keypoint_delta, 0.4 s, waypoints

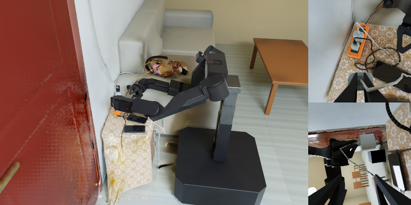R -162 1065 1632, -52 13 -85, 14 99 7, 55. L -245 1067 1555, -10 65 75, 99 3 11, 9. Camera 1239, 0 56 83, 100 0 0

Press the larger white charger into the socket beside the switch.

R500500500501504500499495499 L495499502492499499511500501
